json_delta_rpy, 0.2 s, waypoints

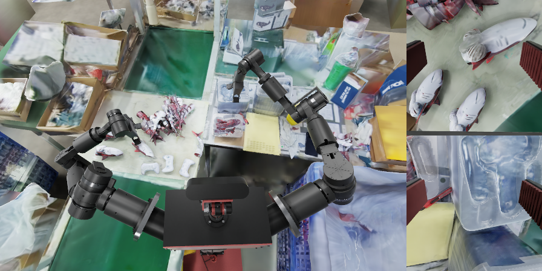R 677 -157 222, 32 0 -95, 95 -3 32, 86. L 442 404 190, 25 2 -97, -90 -36 -24, 86. Camera -179 30 1318, 47 0 -88, -3 -100 -2

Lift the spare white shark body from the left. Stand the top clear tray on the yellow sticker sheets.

{"right": {"position": {"x": -0.8, "y": -0.3, "z": 0.2}}, "left": {"position": {"x": -10.6, "y": -19.7, "z": -40.0}, "rotation": {"roll": 6.0, "pitch": 1.6, "yaw": -29.5}}}
